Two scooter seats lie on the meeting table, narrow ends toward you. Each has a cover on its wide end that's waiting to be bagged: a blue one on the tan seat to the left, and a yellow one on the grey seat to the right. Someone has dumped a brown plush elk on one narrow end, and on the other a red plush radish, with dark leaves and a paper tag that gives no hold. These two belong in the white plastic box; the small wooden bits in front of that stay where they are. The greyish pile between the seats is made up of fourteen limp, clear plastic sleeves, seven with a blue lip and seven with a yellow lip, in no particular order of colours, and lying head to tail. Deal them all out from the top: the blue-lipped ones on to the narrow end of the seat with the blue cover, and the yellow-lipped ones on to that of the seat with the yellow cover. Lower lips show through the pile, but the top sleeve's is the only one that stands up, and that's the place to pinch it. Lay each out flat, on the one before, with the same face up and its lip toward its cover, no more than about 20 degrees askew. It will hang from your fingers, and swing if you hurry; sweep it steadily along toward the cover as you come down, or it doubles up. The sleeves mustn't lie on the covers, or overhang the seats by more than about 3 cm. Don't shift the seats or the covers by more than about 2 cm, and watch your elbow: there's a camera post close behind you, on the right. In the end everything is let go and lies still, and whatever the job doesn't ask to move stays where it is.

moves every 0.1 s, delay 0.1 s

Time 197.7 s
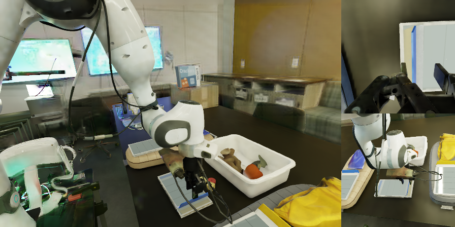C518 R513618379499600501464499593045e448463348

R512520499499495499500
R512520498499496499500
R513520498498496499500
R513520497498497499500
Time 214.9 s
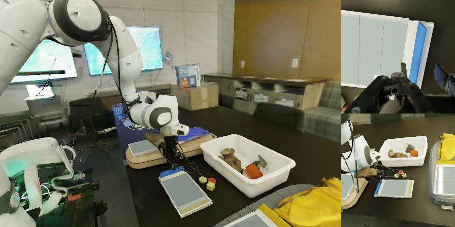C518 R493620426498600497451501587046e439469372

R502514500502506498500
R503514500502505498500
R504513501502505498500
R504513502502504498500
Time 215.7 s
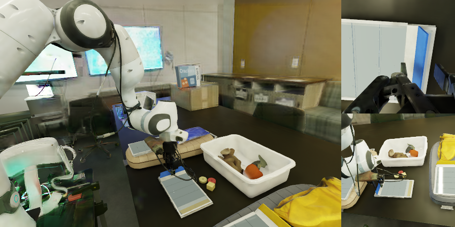C518 R492626426498600498455501589046e440473374

R506505502502503498500
R506503502502503498500
R506503502502503498500
R505503502502503498500
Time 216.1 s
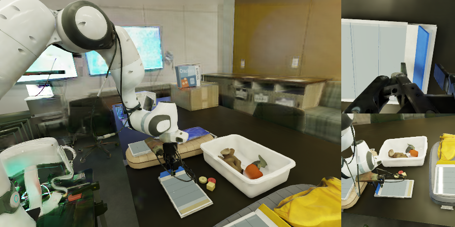C518 R492627426498600498456501590046e441474374

R504503501
R502503501
R501502500
hold
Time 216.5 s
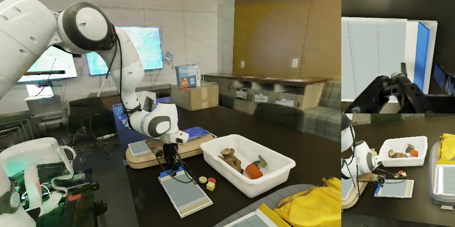C518 R493628426500600499458500591046e440474375

hold
hold
R500499500500499500460
R500500500500499500460
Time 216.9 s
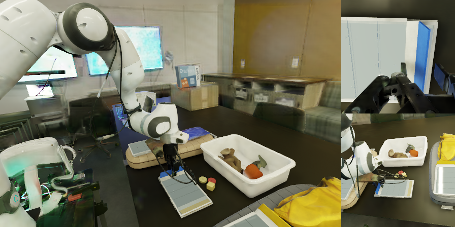C518 R494628426500600499458500591044e440474375

R500500500500499500460
R500501500500499500467
R500500500500499500477
R500500500500499500487
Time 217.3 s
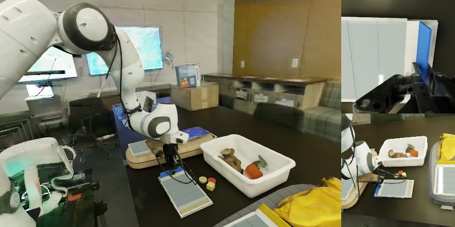C518 R494628426500600499458500591008e440474375

R499493500
R499486500
R499470500
R499454500
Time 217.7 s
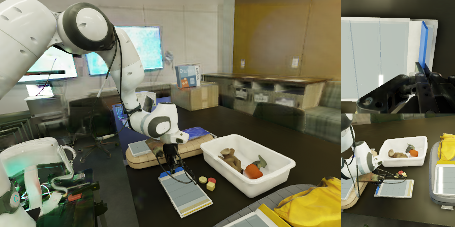C518 R494628426500600500458500591004e440473375

R497436498
R493423494
R490416491
R487414489498499503496
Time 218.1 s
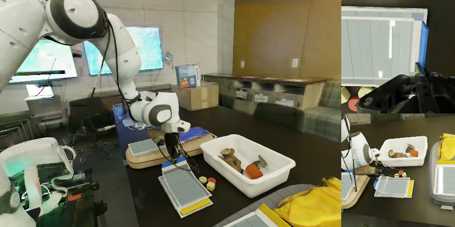C518 R497613429502600501458500591004e436466371

R485419487498499503496
R484425487499499503496
R484448487
R485469488
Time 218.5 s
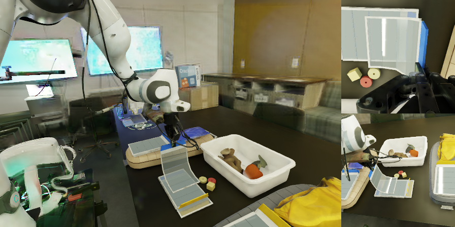C518 R497591429502600501458500591004e429454364

R486486488498499503496
R487495489498499503496
R488496490498499503496
R490495491
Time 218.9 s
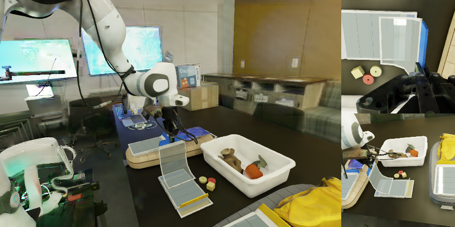C518 R496587428501600501458500591004e426451362

R492493493
R495493495
R497494496
R499497497
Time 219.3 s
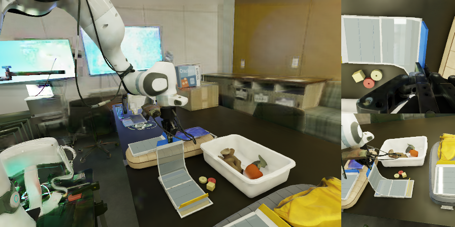C518 R494586427499600499457500591004e425450361

hold
hold
R501502501
R501502502
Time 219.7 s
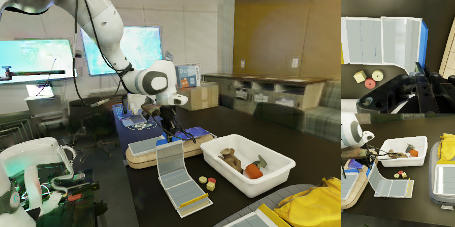C518 R493585426499600499457500590004e425449360

R501501502
R501502502
R502502502
R502501501
R502501501
R502501501
R498492503500505500496
R495483504499510500496
R489469506498518500496
R484455508496523500496
R480445509496527500496
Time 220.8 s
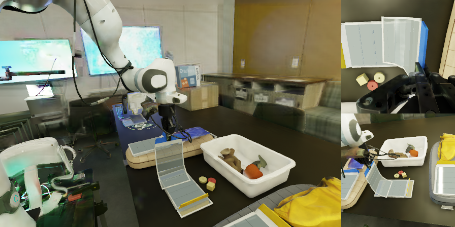C518 R492582427498600499466500594004e423448359

R480441508495528500496
R480441507495529500496
R480443507495530500496
R477448508495530500496
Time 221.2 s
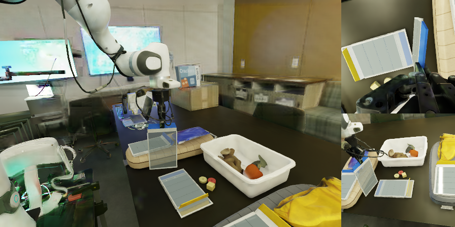C518 R485566430496600496492504600004e416443356

R473452510495530500496
R468460512496529500496
R465466514496529500496
R461474515496528500496
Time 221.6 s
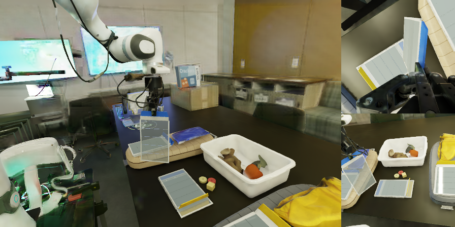C518 R477553433493600493519508598004e410440353

R459479517496528501496
R458485518496527501496
R458488519496527501496
R458490518496527500496
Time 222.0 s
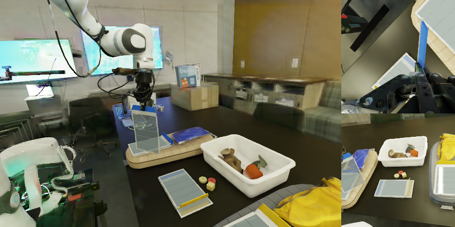C518 R464548438489599492543512589004e407439352

R458490518495528500496
R457490518495528500496
R457490518496527500496
R458491519496527500496
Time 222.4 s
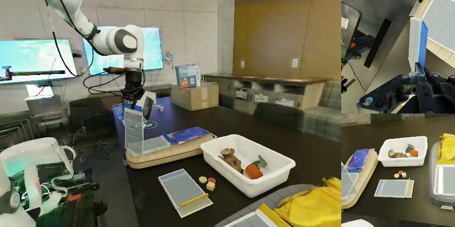C518 R450547444486599491564516575004e404439352

R458491520496527501496
R461496523496528501496
R463500526496528501496
R476511530497522500496
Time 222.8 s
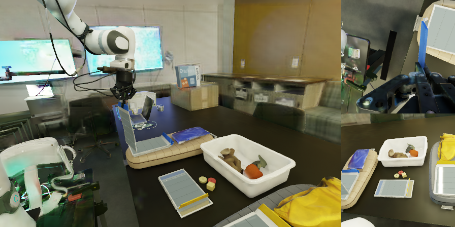C518 R437546450482598491581519556004e402439354

R487521534498517499496
R504531535499511497496
R517537536501508497496
R528538534501506496496
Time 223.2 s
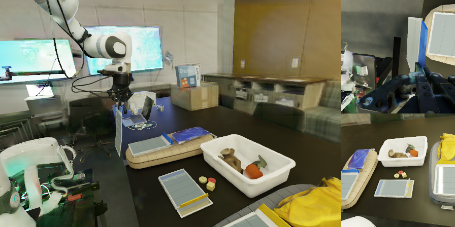C518 R432551456481598491587521544004e403441358

R535537531501504495496
R540536529502504494496
R543535527502503493496
R543535525502502493496
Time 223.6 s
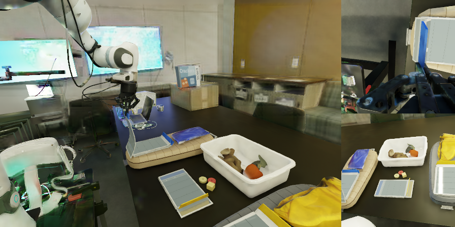C518 R439562463482598493589519542004e408446367

R542535524501501493496
R542535524502500493496
R543535525502500493496
R544535525502499493496
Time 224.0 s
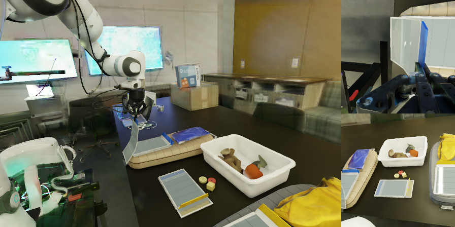C518 R448572467486599495590515540004e413452373

R544536525502499494496
R544536525502499493496
R545537525502499493496
R545537525502499493496
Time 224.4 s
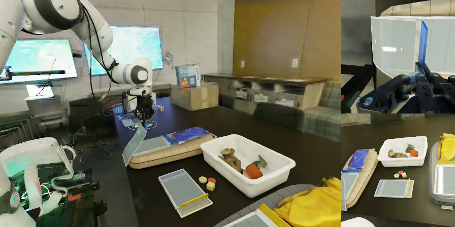C518 R458582471488599496591512540004e418460379

R545537525502499493496
R545537526502499493496
R546537526502498492496
R544536526502498492496
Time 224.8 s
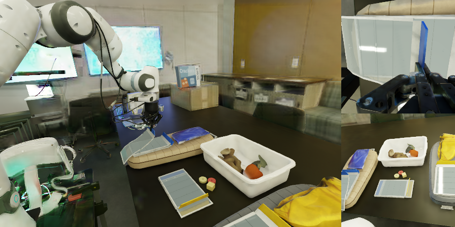C518 R467591475491600497591510540004e422469385

R541533524502498493496
R536529522502498493496
R527521517502499494496
R524517516502499494496
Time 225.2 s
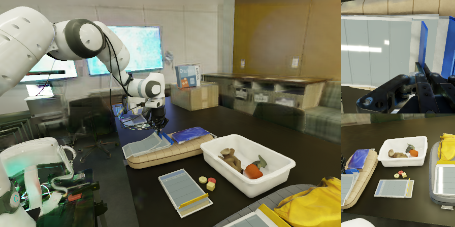C518 R476600479494600498592507540004e426478389

R522514514502498494496
R521513514501498494496
R520513512501498495496
R519513511501498495496
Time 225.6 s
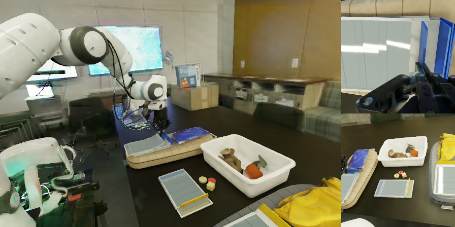C518 R479603482495600499592505540004e427482391

R518513510501498495496
R518513509501499495496
R518513509500499495496
R516511508500498495496
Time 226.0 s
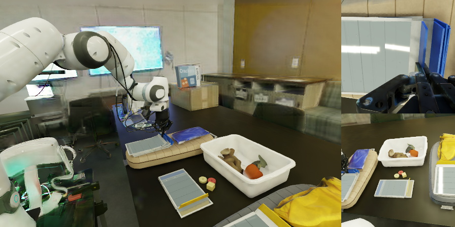C518 R481605483496600500592504540004e428485391

R513509507500498495496
R511507506500498496496
R510505505500498496496
R509505505500498496496
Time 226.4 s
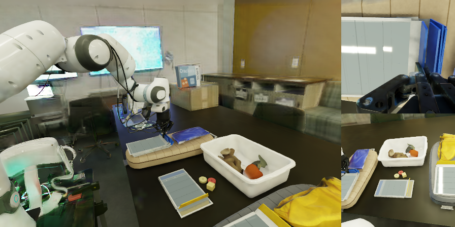C518 R483606484496600500592503540004e429487392

R509505504500499496496
R507505503500499497496
R506505503
R504503502
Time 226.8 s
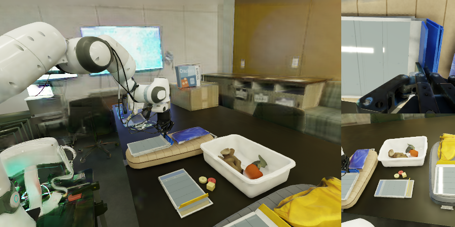C518 R484607484498600500591502541004e429489392

R502501502
hold
hold
hold
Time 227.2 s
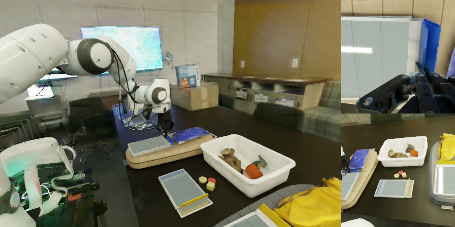C518 R485607485499600500591501541004e429490393

hold
hold
hold
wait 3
R498499499500501500520
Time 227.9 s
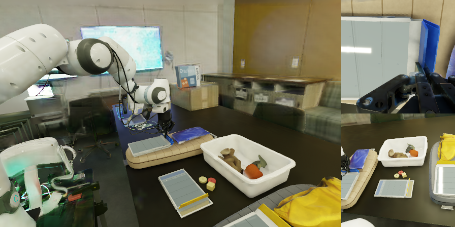C518 R485607485500600500591500542004e429490393

R498499499500501500520
R498487499500500500519
R499476498499500500509
R501464490499494500522
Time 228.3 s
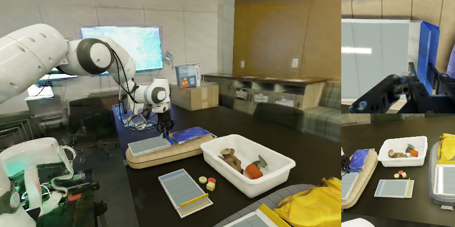C518 R485606486500600501591500541023e429489393

R503456480499489500522
R504465463497484501521
R505477449497481502512
R505490440497480503500
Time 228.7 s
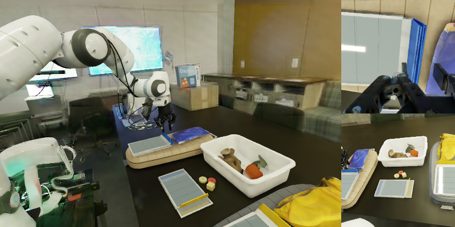C518 R488596484503600502588497548044e428483390

R505499438498480503500
R503504441499480503500
R501504444499479503500
R500503446500479502500
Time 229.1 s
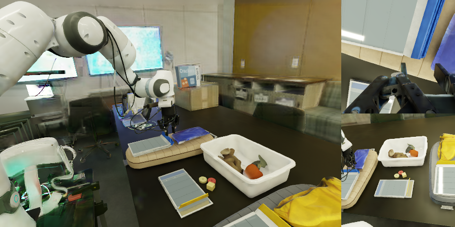C518 R494597469501600500578499562046e431474384

R500502447500479502500
R501501447500479502500
R501501447500479502500
R502501447501479502500
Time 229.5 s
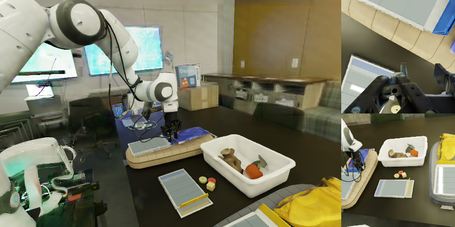C518 R497599455501600499566500575046e433469378

R501501448501479502500
R502501448501478501500
R502500449500478501500
R501500450500479501500
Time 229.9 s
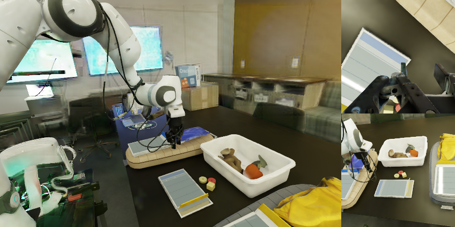C518 R501601441501600499552500586046e436465371

R501500451501479502500
R502501451501479502500
R503501450501479501500
R503501450501479501500
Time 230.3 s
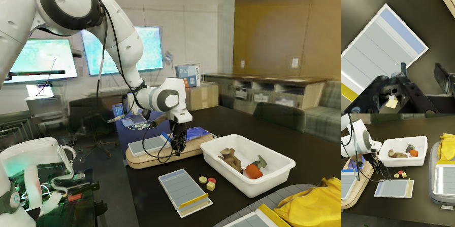C518 R505603427500600499536501593046e438463365

R503501451501479501500
R502501452501479501500
R503501453501479501500
R503501453500478501500
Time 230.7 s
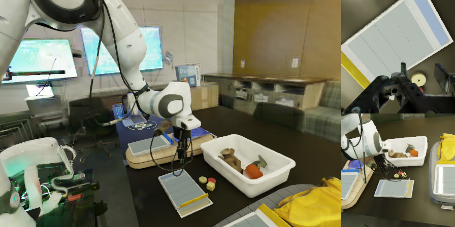C518 R509605413500600499519501598046e441461359

R504501454500478501500
R504501454501479500500
R504501455501479500500
R503505455501479501500
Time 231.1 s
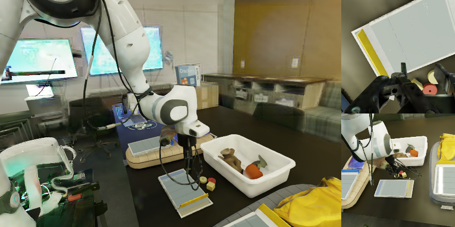C518 R512607399500600499501501600046e444460353

R503508456501479501500
R503515461501479501500
R503523465501479501500
R501531476501480501500
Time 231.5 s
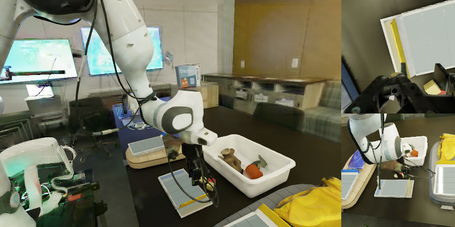C518 R515610385500600498483502599046e447461347

R499535486502482501500
R498533493502484501500
R499524499502488500500
R502519501502491500500
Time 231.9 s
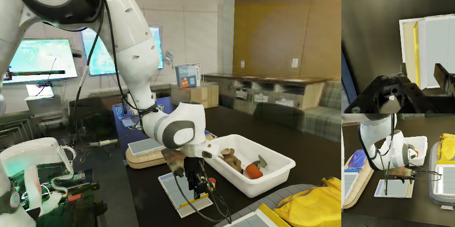C518 R515619380499600498469501595046e451465344

R504515502501493500500
R505514501501494500500
R505514501501494500500
R504514500501495500500
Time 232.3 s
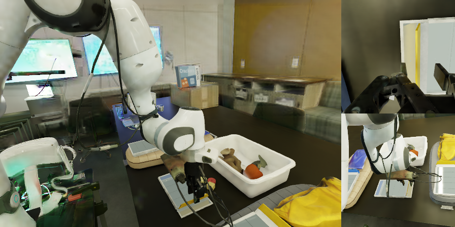C518 R514623380499600499465501594046e453468345

R504514500501495500500
R504514499501495500500
R505513499501495500500
R505510498500495500500
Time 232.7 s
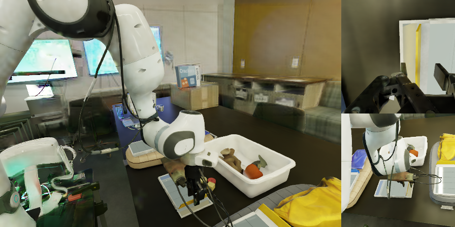C518 R514626380499600500464500593046e455470345

R505507498500496499500
R505505499500496499500
R504503499500496499500
R504503499500496500500
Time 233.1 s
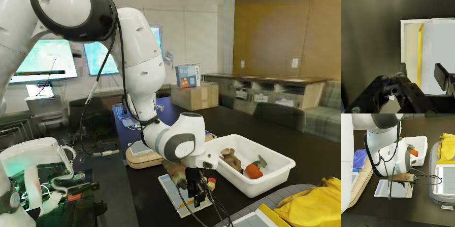C518 R515628380499600500463500593046e456471345

R503503499500496500500
R503503499
R502502499
hold
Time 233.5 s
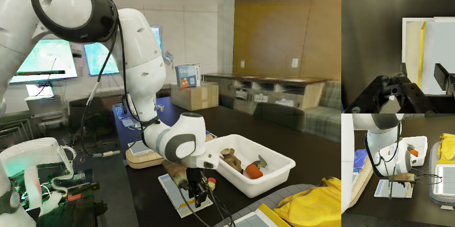C518 R515628380500600499461500592046e456472345

hold
hold
hold
hold
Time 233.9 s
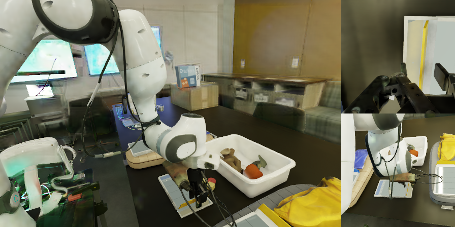C518 R516629380500600499460500592046e456472345

R499500500500501500460
R498500501500501500460
R498501501500501500460
R498501501500501500467
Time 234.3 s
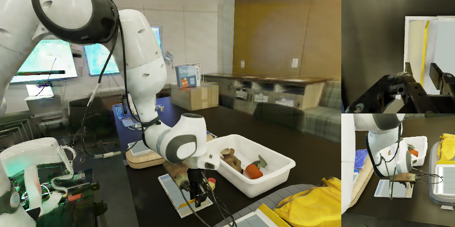C518 R516629380500600499460500592028e456472345

R498501501500501500477
R499500501501501500487
R499493501500501500495
R499486501
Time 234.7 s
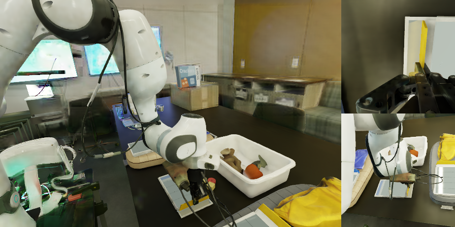C518 R516629380500600499460500592004e456472345

R499470501
R499453501
R497435498
R493423495
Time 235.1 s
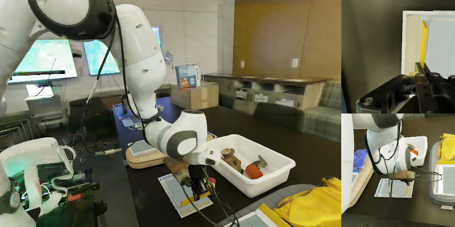C518 R518624381501600500460500592004e454469344

R489416494
R486414493
R484418493
R483423493
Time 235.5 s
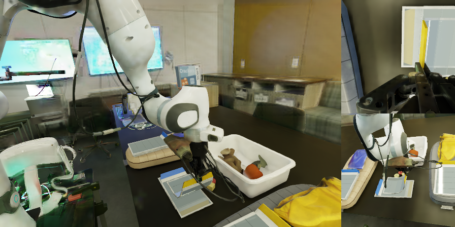C518 R520602382502600500461501592004e445457340

R483446493
R483467494
R483485495
R484494497501500503496
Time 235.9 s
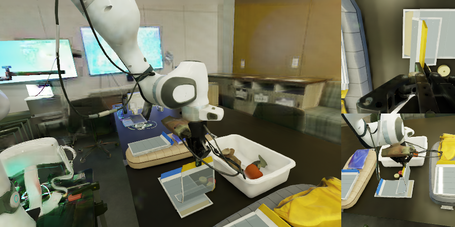C518 R519587381502600499461502592004e436449338

R489496498
R494495499
R498495499
R500496500
